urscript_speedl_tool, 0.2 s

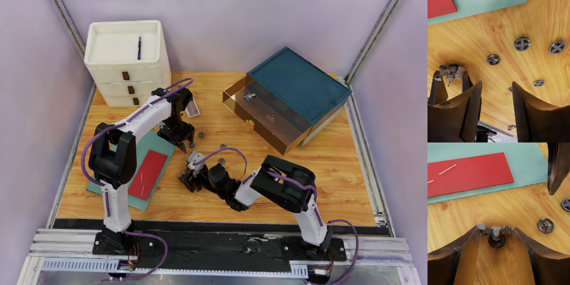R -115 923 411, -83 23 51, 52 0 85, 44. L -110 878 506, 0 100 4, 52 -3 85, 38. Camera 957, -1 86 51, 100 1 0

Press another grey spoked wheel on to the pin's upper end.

speedl(in_tool([0.000, 0.000, 0.000, 0.00, 0.00, 0.00]), a=5) # right
rq_move(142) # right
speedl(in_tool([0.037, 0.103, 0.065, 0.00, 0.00, 0.01]), a=5) # left
rq_move(141) # left
